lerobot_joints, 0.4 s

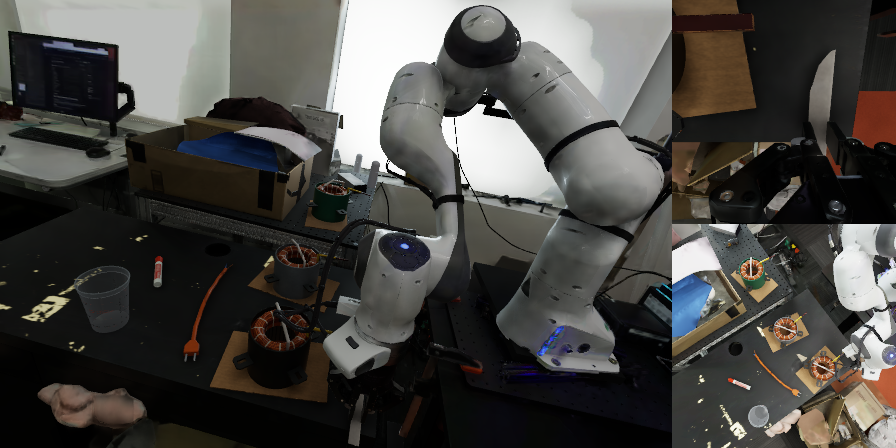R joints -39 55 50 -141 -95 141 2, 332 192 27, -1 -1 -100, -100 2 1, 18. Camera 406 577 572, 6 -90 -44, -98 -14 16
{"j1.pos": -38.9, "j2.pos": 55.2, "j3.pos": 49.6, "j4.pos": -141.4, "j5.pos": -95.0, "j6.pos": 141.0, "j7.pos": 1.5, "grip.pos": 20}

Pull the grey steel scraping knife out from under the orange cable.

{"j1.pos": -37.5, "j2.pos": 57.6, "j3.pos": 48.3, "j4.pos": -139.6, "j5.pos": -96.9, "j6.pos": 141.2, "j7.pos": 3.1, "grip.pos": 66}
